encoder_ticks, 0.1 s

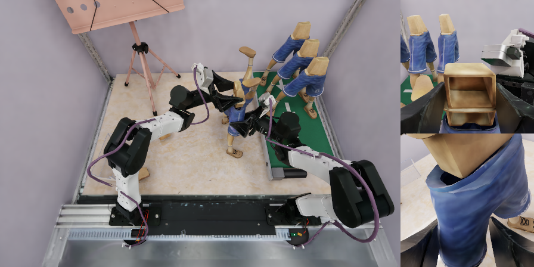R joints 16 77 29 47 -38 15, 324 -98 195, 59 81 -1, 77 -57 -28, 59. L joints -33 112 74 69 48 -22, 359 -89 316, 8 -94 34, -100 -9 -3, 57. Camera -117 19 860, 50 3 -87, 0 -100 -4
2234,2923,2376,2583,1619,2220,59,1667,3324,2884,2837,2590,1801,57

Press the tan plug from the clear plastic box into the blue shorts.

2234,2923,2376,2583,1619,2220,18,1666,3343,2850,2850,2594,1810,16
